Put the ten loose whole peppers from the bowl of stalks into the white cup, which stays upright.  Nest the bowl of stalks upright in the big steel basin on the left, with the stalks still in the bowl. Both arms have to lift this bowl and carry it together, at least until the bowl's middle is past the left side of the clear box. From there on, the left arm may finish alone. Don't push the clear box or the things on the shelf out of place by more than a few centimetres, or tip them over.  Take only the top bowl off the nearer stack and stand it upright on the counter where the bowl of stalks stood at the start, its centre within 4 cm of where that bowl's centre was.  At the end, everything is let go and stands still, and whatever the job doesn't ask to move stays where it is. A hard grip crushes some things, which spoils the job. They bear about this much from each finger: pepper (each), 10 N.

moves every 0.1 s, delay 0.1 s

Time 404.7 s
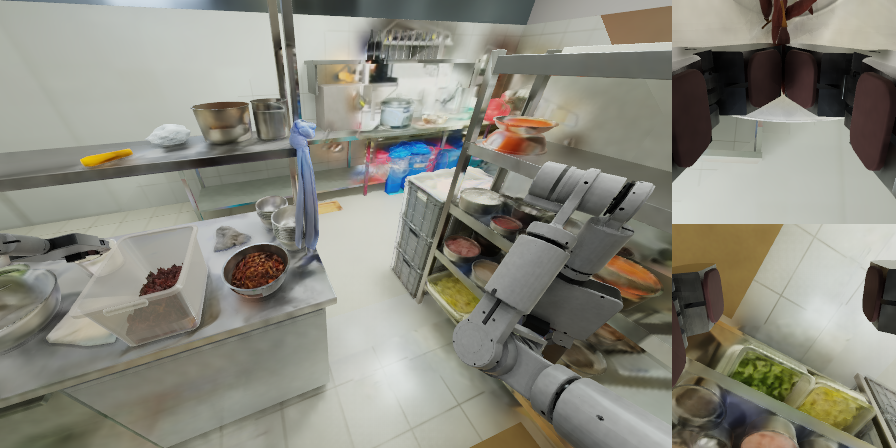C535 R616658326500600501425500567101e572613306 L261657425464565567412500453013e322599272 E500536

hold
hold
L500501500500500500523
L500502500500500500523
L500500499500500500508
L500498499
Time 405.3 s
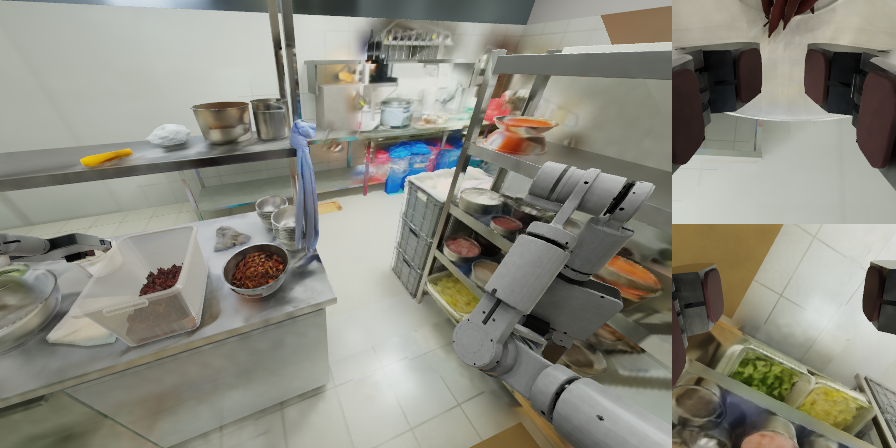C535 R616658326500600501425500567101e572613306 L261657425464565567412500453035e322599272 E500536

L500499499
L501499499500500500508
hold
L500499499500500500506
L501498497500500500481
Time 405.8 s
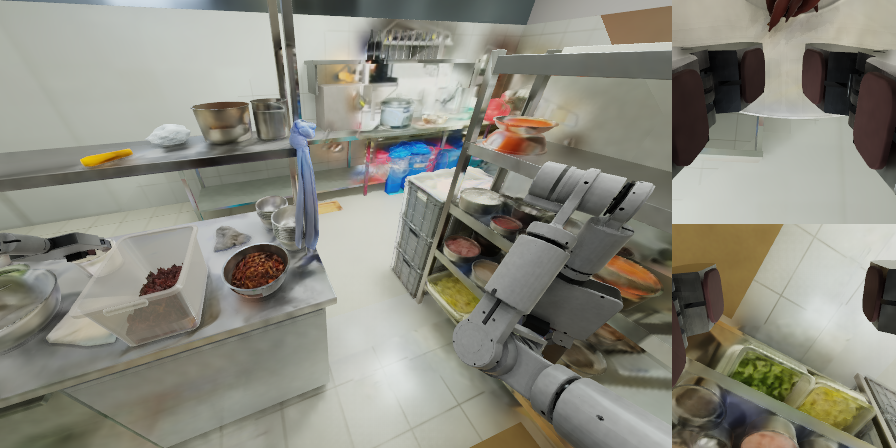C535 R616658326500600501425500567101e572613306 L261656425465565568412500453037e322599272 E500536

L502497496500500500481
L501498498500500500505
hold
L500500500500500500506
hold
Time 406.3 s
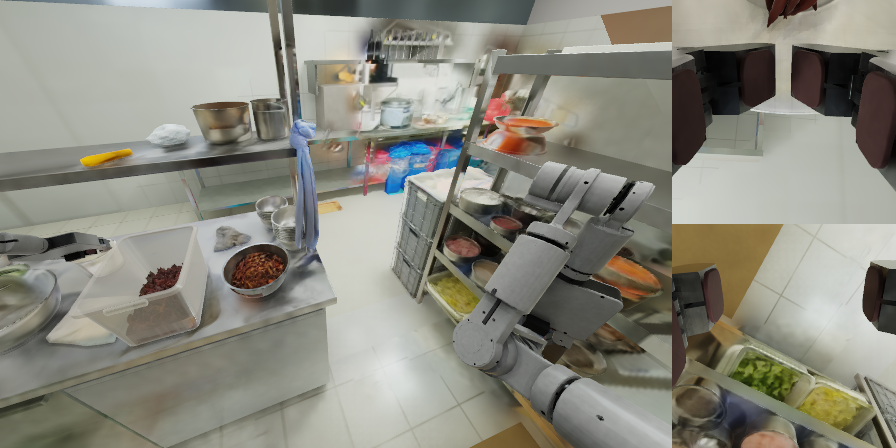C535 R616658326500600501425500567101e572613306 L262655424465564568412500453016e321599271 E500536

hold
hold
hold
L500500500500500500508
hold
